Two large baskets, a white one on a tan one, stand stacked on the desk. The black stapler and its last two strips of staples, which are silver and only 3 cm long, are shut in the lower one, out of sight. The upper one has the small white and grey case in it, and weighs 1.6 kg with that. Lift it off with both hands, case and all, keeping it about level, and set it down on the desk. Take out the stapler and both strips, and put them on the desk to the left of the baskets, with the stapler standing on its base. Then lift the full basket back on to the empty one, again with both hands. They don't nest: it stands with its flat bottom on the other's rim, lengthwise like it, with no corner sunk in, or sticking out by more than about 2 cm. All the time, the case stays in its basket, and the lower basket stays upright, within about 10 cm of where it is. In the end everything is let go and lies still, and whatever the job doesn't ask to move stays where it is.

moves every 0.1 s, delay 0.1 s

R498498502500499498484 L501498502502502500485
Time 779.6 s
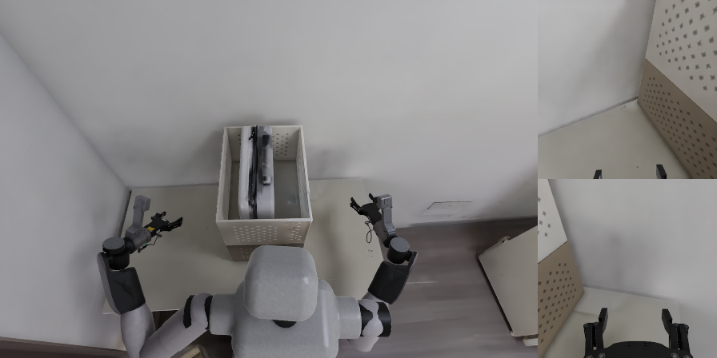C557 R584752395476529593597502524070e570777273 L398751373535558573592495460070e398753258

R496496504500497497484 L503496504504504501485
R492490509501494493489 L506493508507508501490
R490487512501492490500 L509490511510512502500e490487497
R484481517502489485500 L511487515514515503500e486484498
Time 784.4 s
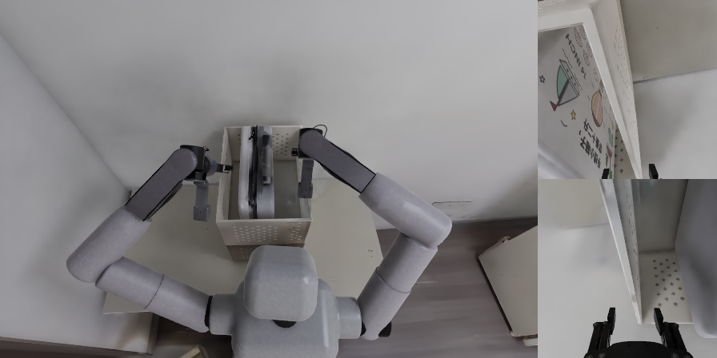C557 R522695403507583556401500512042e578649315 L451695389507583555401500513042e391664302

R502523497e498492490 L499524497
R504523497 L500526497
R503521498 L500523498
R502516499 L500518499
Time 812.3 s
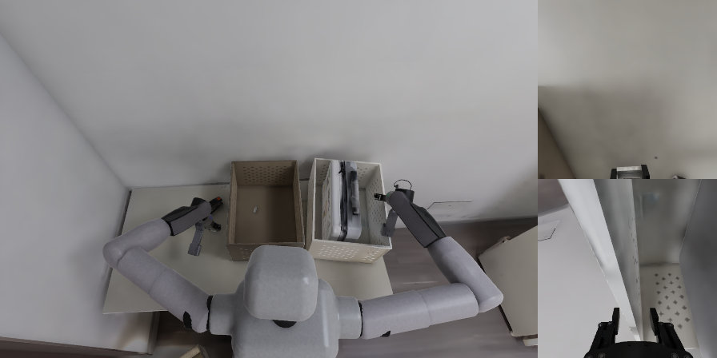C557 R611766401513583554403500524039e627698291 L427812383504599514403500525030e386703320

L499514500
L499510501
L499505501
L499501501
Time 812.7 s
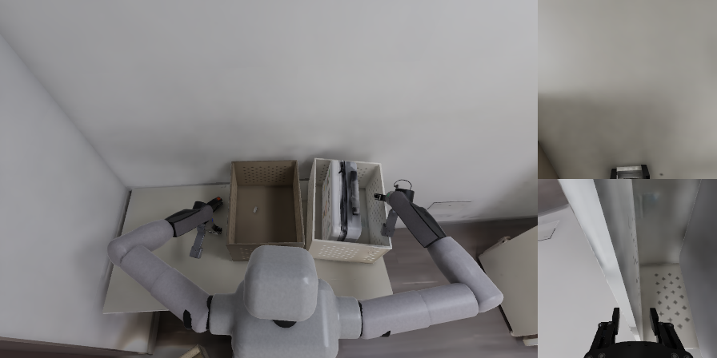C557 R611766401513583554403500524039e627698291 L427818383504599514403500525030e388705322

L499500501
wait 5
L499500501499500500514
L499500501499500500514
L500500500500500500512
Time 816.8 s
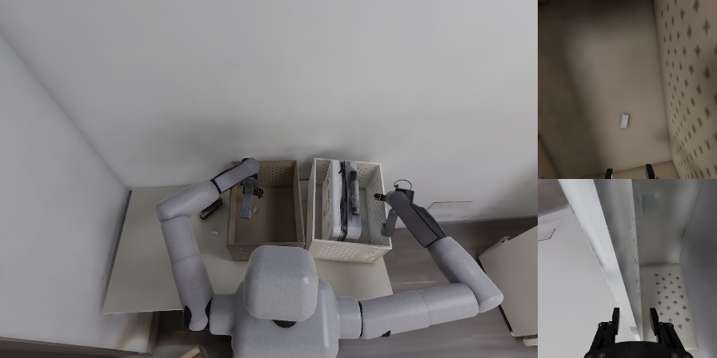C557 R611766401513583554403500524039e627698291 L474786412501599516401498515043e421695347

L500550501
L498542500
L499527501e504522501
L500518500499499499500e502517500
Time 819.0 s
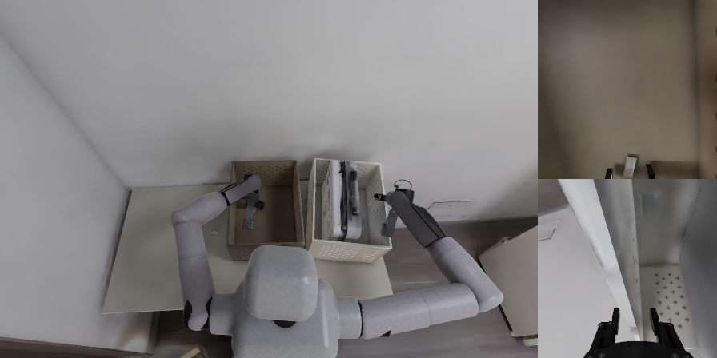C557 R611766401513583554403500524039e627698291 L474815412502599514401500514043e427712349

L499506500
L499504500
L499502500
L499502500
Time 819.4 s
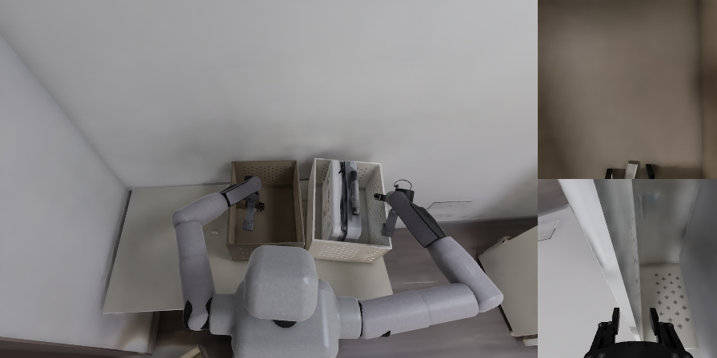C557 R611766401513583554403500524039e627698291 L474816412502599514401500514043e427713349

hold
hold
L499500499500500501460
L500500500500500501460
L501500500500501500470
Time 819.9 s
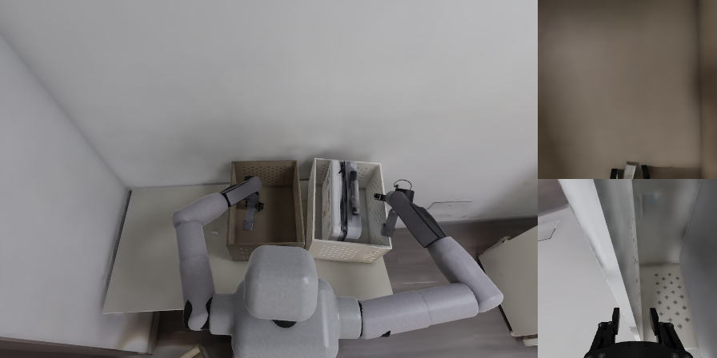C557 R611766401513583554403500524039e627698291 L474816412501599514401499514021e427714349

L501500500500500500490
L498500500500500500490
L499500500500500500490
hold
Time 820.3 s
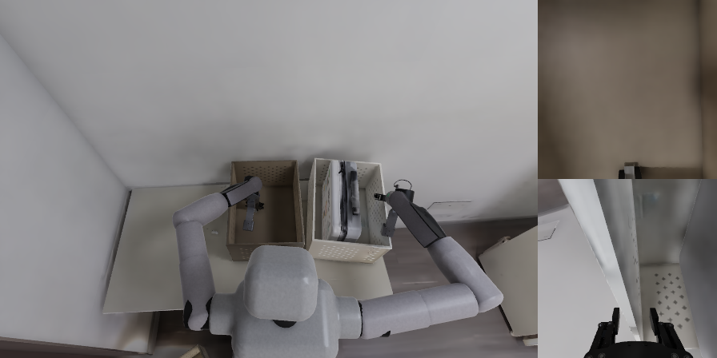C557 R611766401513583554403500524039e627698291 L474816412502599514401500514011e427714350

hold
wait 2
L501494500
L501488500
L501475500
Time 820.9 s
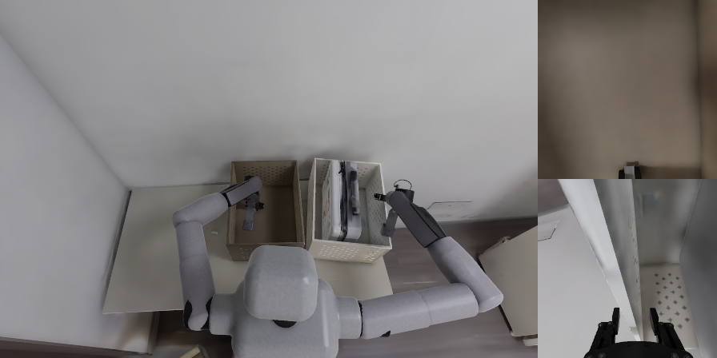C557 R611766401513583554403500524039e627698291 L474815412501599513401499514011e426712349

L501465500
L502450501
L502441500502500500490
L501434498503500500490e480473492
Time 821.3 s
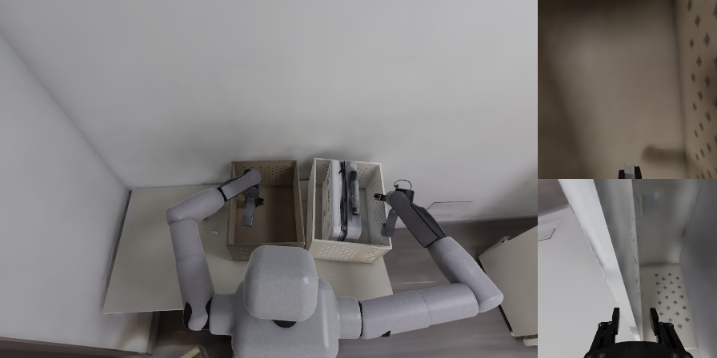C557 R611766401513583554403500524039e627698291 L474800410501599513401499514011e423705348

L499433495503501499490e479472489
L495433492503501498490
L489433491504500499490
L481436489504500498490
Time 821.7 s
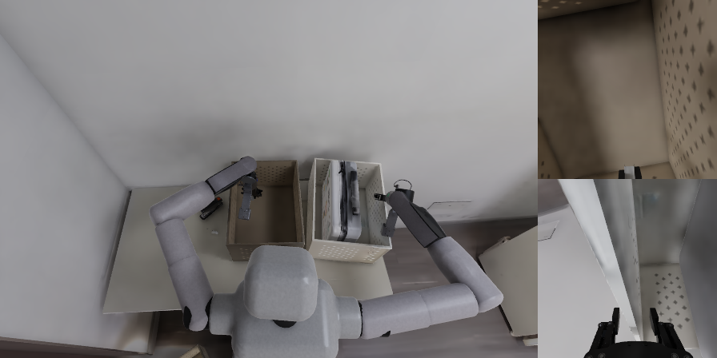C557 R611766401513583554403500524039e627698291 L472775407501599516401499514011e415693344

L474438487504500498490
L463448485504499498490
L458456483503498498490e465476462
L452476480502497498490e465486461
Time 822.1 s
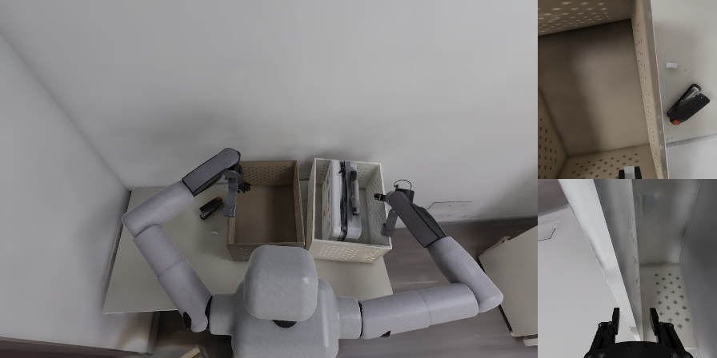C557 R611766401513583554403500524039e627698291 L459751400504598519401501513011e401684331

L448491480502497499490
L450515477499496499490
L454530476498496499490
L463546474496496500490
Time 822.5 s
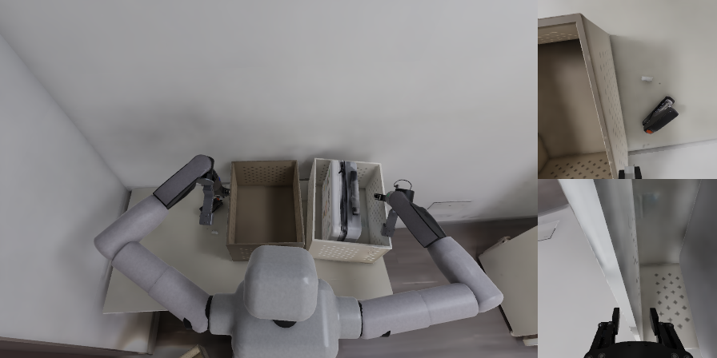C557 R611766401513583554403500524039e627698291 L439754391503598521400501509011e388685317

L471554473496496500490e482521478
L480559474496496500490e487520484
L484561475496496501490
L489563476496497501490
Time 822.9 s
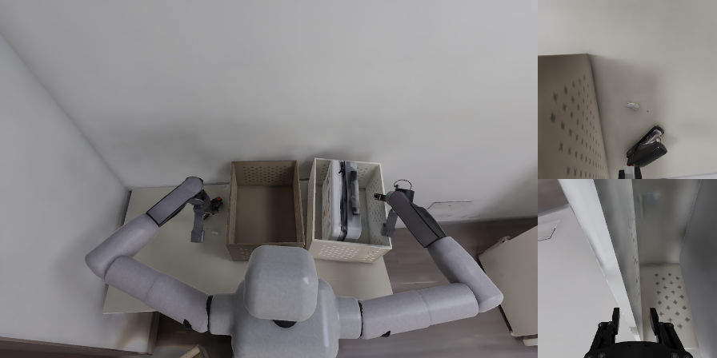C557 R611766401513583554403500524039e627698291 L430774383501598518400501504011e382693310

L492565476496497500490
L494564479497497500490
L495563481497498501490
L498554486e502522507
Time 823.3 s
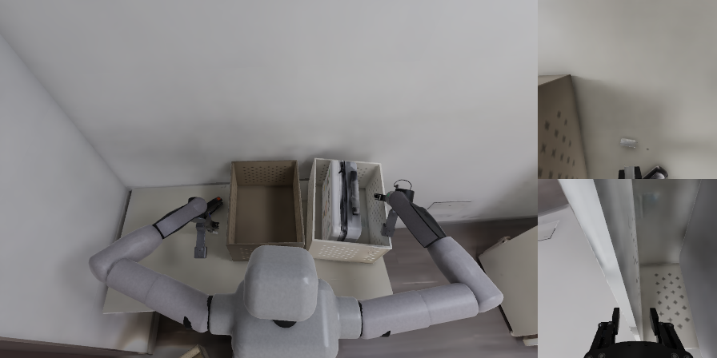C557 R611766401513583554403500524039e627698291 L427798376500599515400500500011e381700310

L498546492e503521507
L500532496
L499522497
L499514500
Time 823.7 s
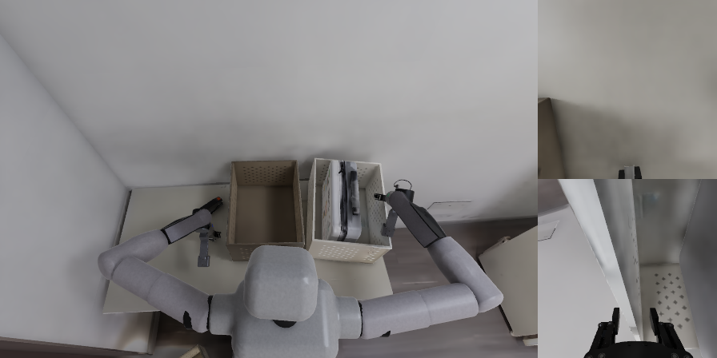C557 R611766401513583554403500524039e627698291 L427815373500599513400500500011e383706313

L499511500
L499506500
L499502500
hold
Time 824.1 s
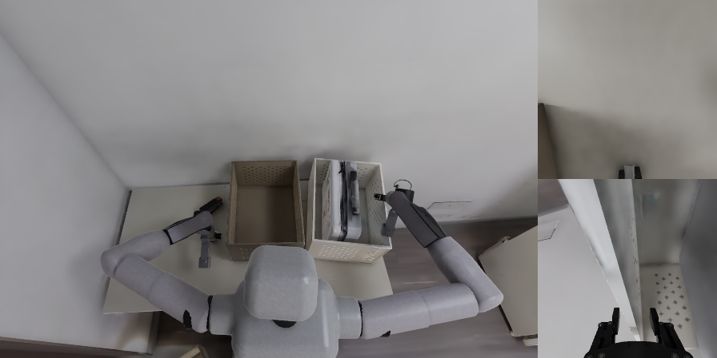C557 R611766401513583554403500524039e627698291 L427818373499599513400499500011e383707315

hold
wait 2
L499500501501499500530
L499500501501499500530
L500500499500500500524
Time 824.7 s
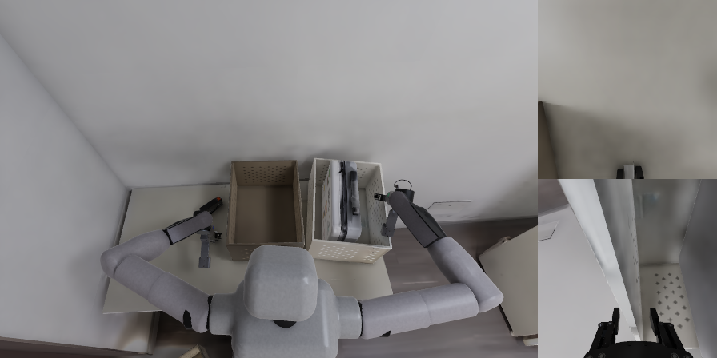C557 R611766401513583554403500524039e627698291 L426818374499599514400499499034e383707314

L501500500500500500506
hold
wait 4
L500494500
L500489500
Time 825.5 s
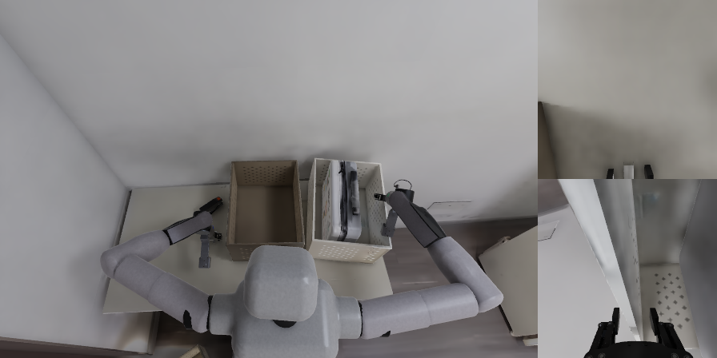C557 R611766401513583554403500524039e627698291 L426817373499599513400499499039e383707314

L500476502
L500467503500501500500
L501454509
L502445513501501501500
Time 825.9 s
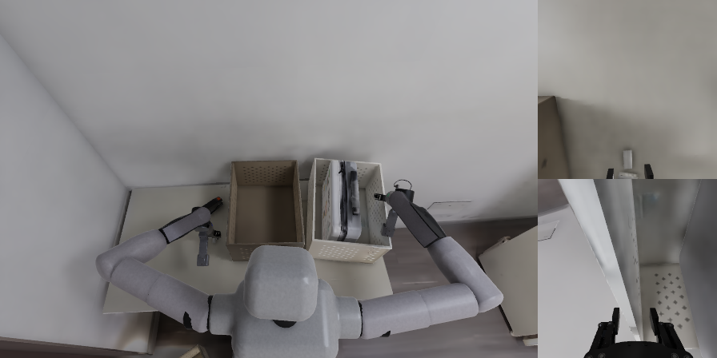C557 R611766401513583554403500524039e627698291 L426806373499599512400499500039e382704311

L503438518
L503435520503502500500e498491495
L504435521505503499500e499492495
L506436520506503499500
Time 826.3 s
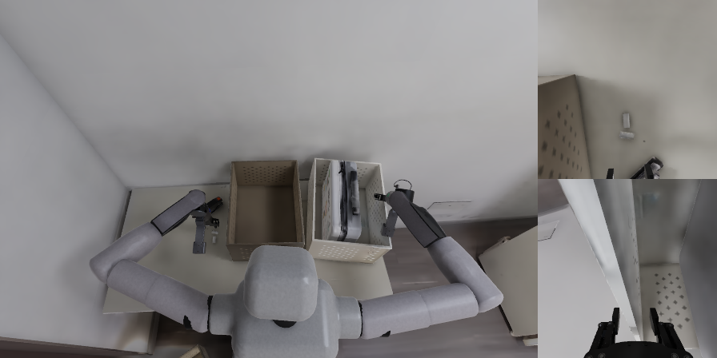C557 R611766401513583554403500524039e627698291 L428781379499599513400498502039e381699310

L511437519507502499500
L517436520508503498500
L529444518508504498500
L538452517508504499500
